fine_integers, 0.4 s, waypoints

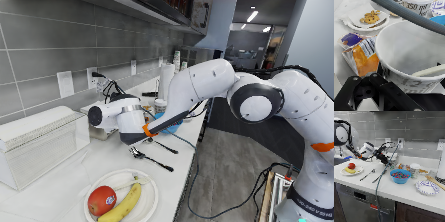R 760 92 90, 29 -86 -41, -95 -31 -2, 76. Camera 202 643 491, 51 -76 -40, -79 -60 11
76044,9190,9040,17881,-13131,11702,7563

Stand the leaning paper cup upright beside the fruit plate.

72302,22469,12046,22673,-8777,13196,7571
